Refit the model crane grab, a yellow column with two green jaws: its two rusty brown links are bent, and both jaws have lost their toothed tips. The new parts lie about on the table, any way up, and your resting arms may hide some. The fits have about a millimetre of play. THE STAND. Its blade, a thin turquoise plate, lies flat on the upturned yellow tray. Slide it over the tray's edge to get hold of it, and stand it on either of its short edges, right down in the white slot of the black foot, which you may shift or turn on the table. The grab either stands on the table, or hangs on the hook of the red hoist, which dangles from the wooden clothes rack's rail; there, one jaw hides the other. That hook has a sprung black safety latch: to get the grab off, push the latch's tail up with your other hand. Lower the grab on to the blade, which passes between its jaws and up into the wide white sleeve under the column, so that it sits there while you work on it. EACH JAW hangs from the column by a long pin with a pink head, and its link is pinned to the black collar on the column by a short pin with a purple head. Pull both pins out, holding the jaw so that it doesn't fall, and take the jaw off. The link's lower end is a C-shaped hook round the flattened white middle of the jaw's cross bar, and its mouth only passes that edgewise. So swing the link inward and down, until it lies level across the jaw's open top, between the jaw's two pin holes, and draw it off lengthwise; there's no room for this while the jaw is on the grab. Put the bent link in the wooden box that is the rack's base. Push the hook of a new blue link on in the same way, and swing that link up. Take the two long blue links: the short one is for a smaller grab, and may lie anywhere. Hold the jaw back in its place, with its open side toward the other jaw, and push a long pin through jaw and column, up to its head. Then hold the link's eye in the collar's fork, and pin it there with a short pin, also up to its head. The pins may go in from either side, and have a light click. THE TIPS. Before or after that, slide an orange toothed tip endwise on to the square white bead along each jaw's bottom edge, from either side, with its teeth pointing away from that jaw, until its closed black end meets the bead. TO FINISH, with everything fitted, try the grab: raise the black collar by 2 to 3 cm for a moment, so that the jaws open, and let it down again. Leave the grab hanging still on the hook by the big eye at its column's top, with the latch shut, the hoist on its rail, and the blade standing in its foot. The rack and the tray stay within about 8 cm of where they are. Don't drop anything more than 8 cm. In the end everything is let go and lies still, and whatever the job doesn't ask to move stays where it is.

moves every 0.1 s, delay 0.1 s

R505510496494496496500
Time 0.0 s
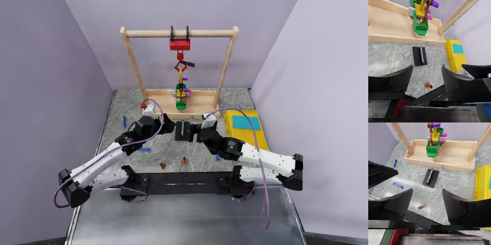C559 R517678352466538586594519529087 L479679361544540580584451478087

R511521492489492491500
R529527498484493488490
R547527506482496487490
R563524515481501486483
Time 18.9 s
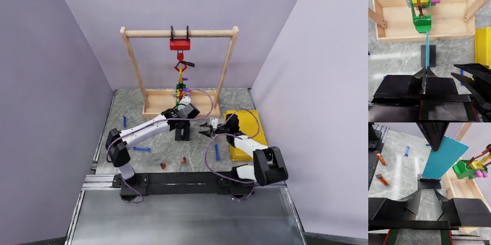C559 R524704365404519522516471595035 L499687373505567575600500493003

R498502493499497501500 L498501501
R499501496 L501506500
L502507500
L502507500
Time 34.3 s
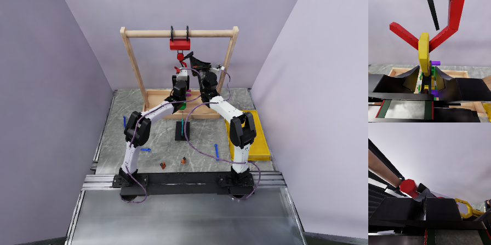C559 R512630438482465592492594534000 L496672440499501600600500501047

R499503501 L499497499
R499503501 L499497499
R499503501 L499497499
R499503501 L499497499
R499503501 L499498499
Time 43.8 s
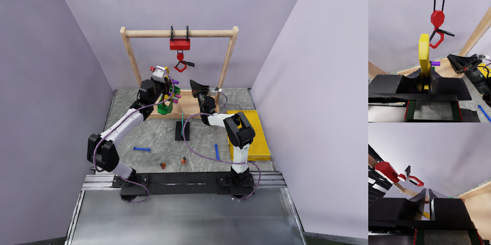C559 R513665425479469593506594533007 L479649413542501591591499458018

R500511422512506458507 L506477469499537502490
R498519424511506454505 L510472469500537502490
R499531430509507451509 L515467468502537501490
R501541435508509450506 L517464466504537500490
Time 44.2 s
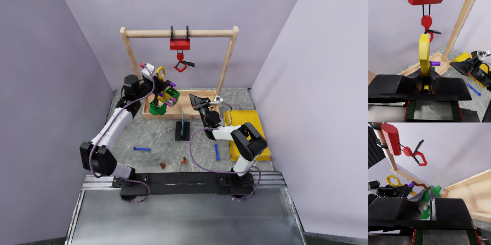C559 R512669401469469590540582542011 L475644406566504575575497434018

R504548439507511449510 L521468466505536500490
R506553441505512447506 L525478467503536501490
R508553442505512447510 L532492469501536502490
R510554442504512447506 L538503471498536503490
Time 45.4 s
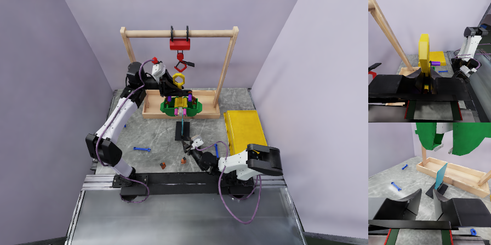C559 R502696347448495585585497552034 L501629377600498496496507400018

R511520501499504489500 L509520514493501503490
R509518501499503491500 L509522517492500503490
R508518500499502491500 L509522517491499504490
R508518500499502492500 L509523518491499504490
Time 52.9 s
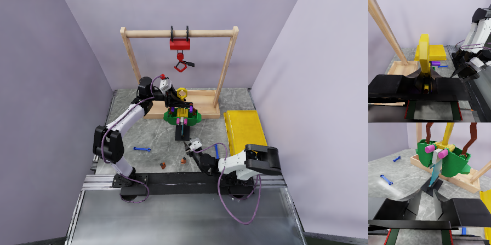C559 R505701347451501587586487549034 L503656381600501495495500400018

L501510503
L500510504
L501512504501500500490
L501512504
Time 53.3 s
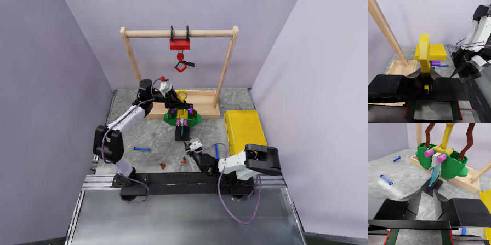C559 R505701347451501587586487549034 L503659381600501495495500400018

L501514504499500500490
L501517504
L501519504
L502519504497500501490
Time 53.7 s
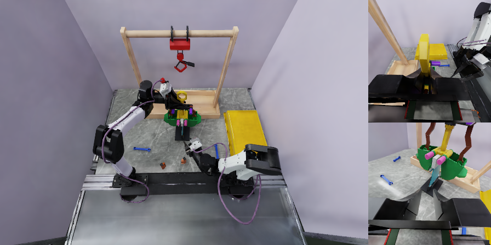C559 R505701347451501587586487549034 L503660380600500496496503400018

L502519504496500501490
L502519504495500501490
L502520505495500502490
L502521505494500502490
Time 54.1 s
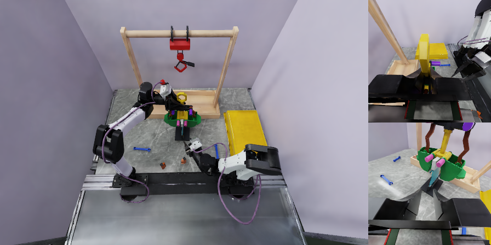C559 R505701347451501587586487549034 L503662380600500496496503400018

L502519505495501502490
L502519505494501502490
L502518505494501502490
L502518505494500502490
L502518505494500502490
L502518505494500502490
L502517505494501502490
L502514504495501501490
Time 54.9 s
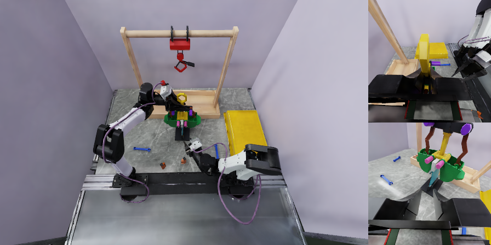C559 R505701347451501587586487549034 L503664381600500496496502400018

L501508502497500501490
L501507501
L500507501
L500507501
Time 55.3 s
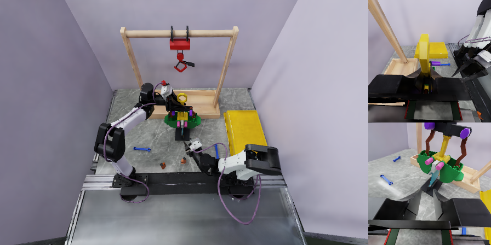C559 R505701347451501587586487549034 L503665382600500496496500400018

L500507501
L500507501
L500507501
L500507501
L500506501
L500506501
L500506501
L500506501
L500506501
L500506501
R508503496499506499500 L500506500
R517506492499511498500 L500506499
R510510467498505496500 L500506499498500501540
R502514445498496494500 L500506499498500501540
R496516439498487491505 L500505499498500501540
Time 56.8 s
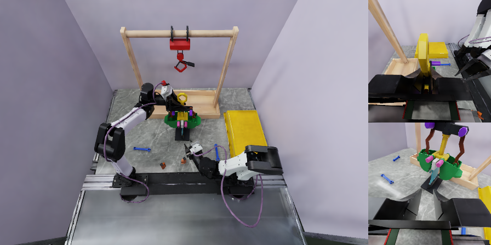C559 R506702341452502588587488548034 L503666382600501496496501400037

R497517445498482489505 L499500497497500500509
R505518470497481487508 L499496498498499499505
R510520486496479485505 L499495499
R512520497494474486508 L490494499500495499500
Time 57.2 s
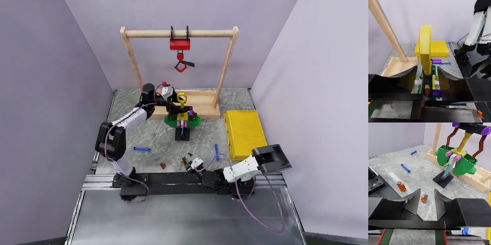C559 R504703324435506576575485565041 L503669382600502496496500400061

R511521502492470486506 L481493498500491499500
R512514511493468489508 L469495498498484500500
R512507514494467492505 L460496499496480501500
R516503522497469493508 L456497500492472504500
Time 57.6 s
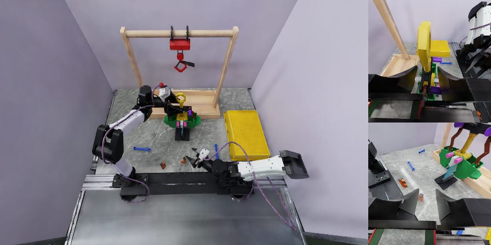C559 R509700330423510562562490578050 L499669382600502505505499400061

R518502525498471492505 L456498502489466506500
R521506530498473490508 L462486494489460508500
R523502535498475491505 L467474486491457509500
R522494537497475493508 L471458481495454508495
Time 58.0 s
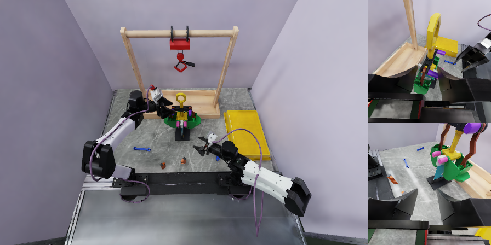C559 R520700346418515555554490584059 L487668381593510534535491407062

R519492536497474495505 L473451479498452508495
R514492533496474496508 L479454483498452505493
R513493533496474497505 L482457489498450502500
R508492536496475497511 L492475492496451499494
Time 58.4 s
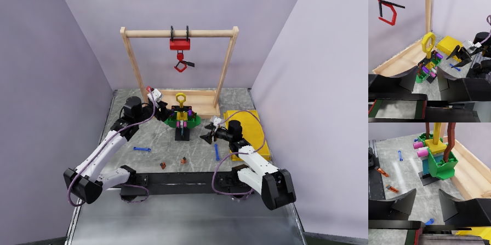C559 R529702362414527542543496590067 L484654371574517565566497425056

R504491540497476498508 L499489494495452498500
R490497534496474498514 L509508499494454498495
R480503526495473498509 L516522504493455499500
R480506513495476498508 L528531508494460500495
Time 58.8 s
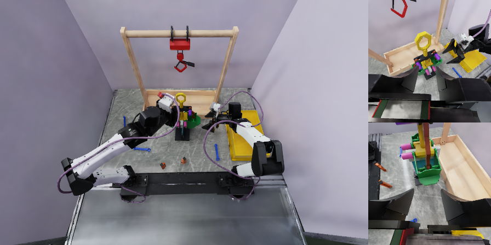C559 R530700379409533525525497597081 L492656364548526584587499450050

R482506503496480499500 L537533508495465500500
R488503492497486501500 L535521509498469497495
R493499490497491503500 L530512510500471494500
R496497492498494504500 L517499509502475492500
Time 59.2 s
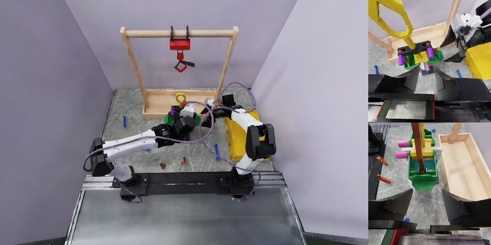C559 R526702383408537511511499599086 L505672365524538590596507472046

R496496495498495504500 L508492508504480491500
R496495496498495504500 L500487505504485491500
R496495497498496504500 L496484504505490492500
R497496498499497504500 L497482503504492492500
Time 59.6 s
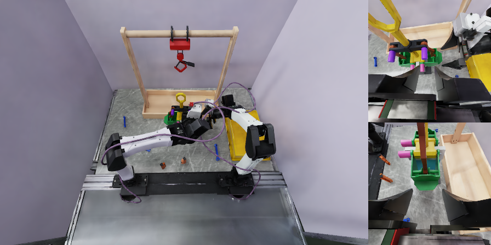C559 R526703382407537508509500600086 L510677366508539592599507488044

R498498498499498503500 L499483503504494493500
L500483503504495493500
L501484503505496493500
L501486503504496494500
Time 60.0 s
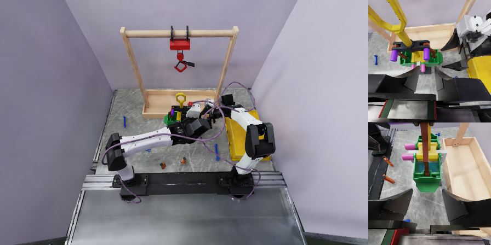C559 R525701381406534504505501600086 L509676367506538592600505492044

L502490502503498495500
L502491501502499496500
L502496501
L501498500
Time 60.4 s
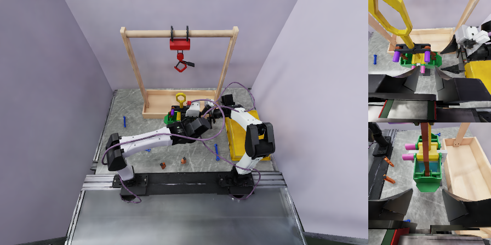C559 R525702381406534504505502600086 L509673367504535594600502495044

L501498500
hold
hold
hold
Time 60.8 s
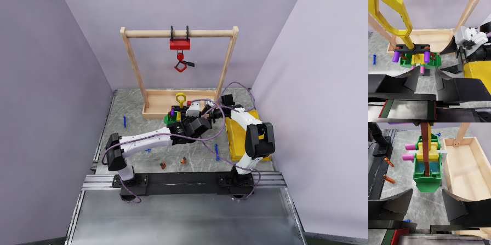C559 R525701381406534504505502600086 L510673367504535594600501495044

hold
R494498502 L500499499500500499500
R487497504502500500500 L499498500500500497500
R484498504 L499498500500500496500
R482500503502500501500 L498498501500500496500
R485503503 L497499502500500496500
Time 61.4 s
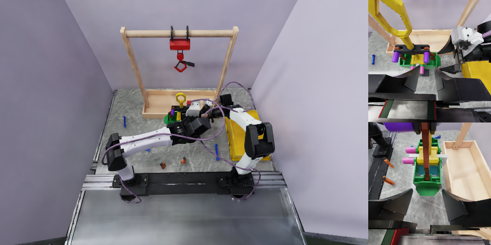C559 R522700381405532503503500600086 L510672367505534594600499495044

R487506503500502502500 L496500504
R488510501499502502500 L496501505
R488513499497502502500 L496503506
R488514498497502502500 L496504509
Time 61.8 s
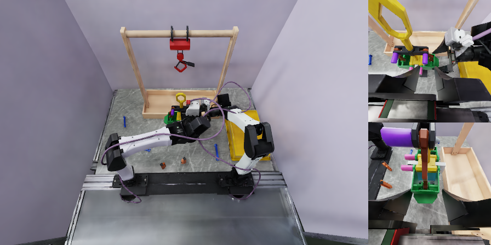C559 R517699383404529504503497600086 L511671368506532594600496495044

R488514497496502501500 L495505510
R492515497496502501500 L496506508498502502500
R496513497496502500500 L498507507498502502500
R499513498497502499500 L499507508498503502500
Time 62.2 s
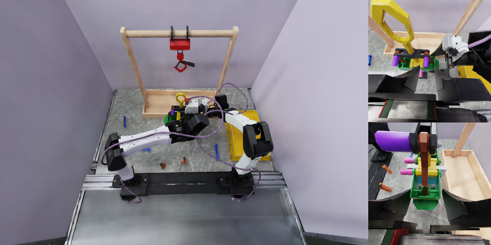C559 R514699382404526504503497600086 L510670371505532595600494496044

R501513497497502498500 L499508507498502502500
R501513496497502498500 L498508509498502502492
R501513496496502498500 L498509509498502502492
R501512496497502498500 L499510508497502503494
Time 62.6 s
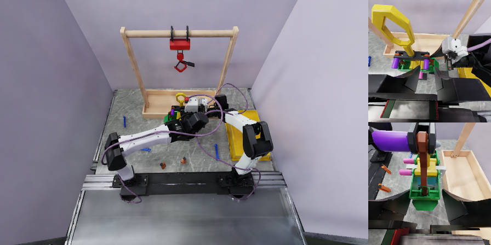C559 R513699383403526504503497600086 L510670372506531595600494496042

R500508499 L499510506497502503500
R500504500 L500511504497502503500
L501511503497502503500
L501511502497502503500
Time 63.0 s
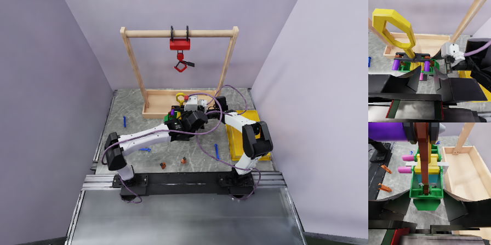C559 R514702382404527505505500600086 L510669374506531595600494496037

L501511502497502503500
L501511503497502503500
L500510502498502503500
L500509502498501503500
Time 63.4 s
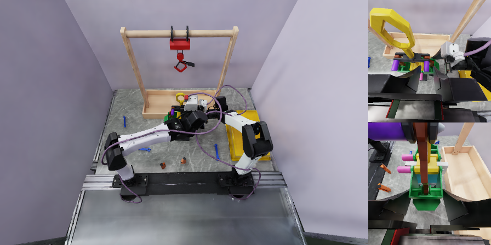C559 R514703382404527505505499600086 L510670374506532594600494495037

L501508500
L501508500
L500505500
L499502499
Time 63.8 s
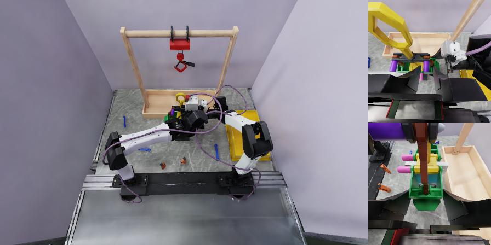C559 R514703382404527505505499600086 L510671374507534594600496494037

L498501499
L498501499
L498501499
hold
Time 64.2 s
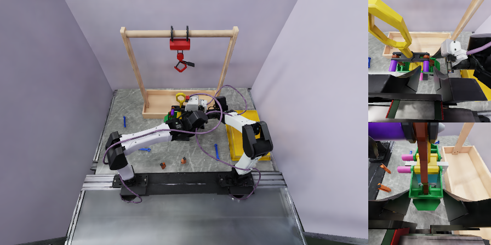C559 R514703382404527505505499600086 L510672374507534594600496494037

L499499500
L499498500
L499498500
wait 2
L499498500
L499498500
hold
L499498500
R500500500499500500460 L499498500501500499464
R500500500499499500460 L499498500501500499464
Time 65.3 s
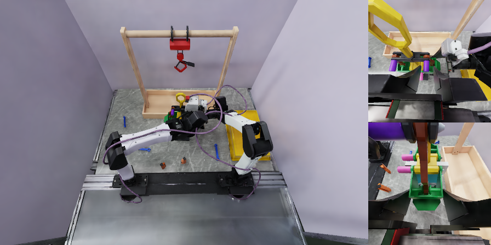C559 R514703382404528505505499600081 L510672374506534594600497494031

R500500500499499500460 L499498500501500499476
R500499500500500500460 L500498500500500499486
R500499500500500500460 L500497500500500499486
R500499500500500500460 L500497500500500499486
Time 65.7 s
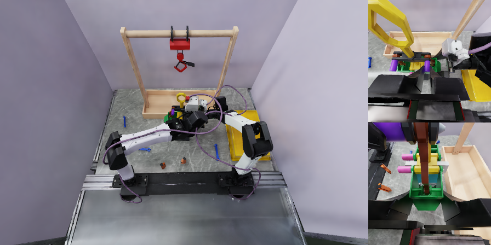C559 R514703382404528505505500600070 L510673374506534594600497495015

L500498500
L500498500
L500498498
L500499497
L499499496
L499500494
L498500493
L497501492
L496501489
L496501485
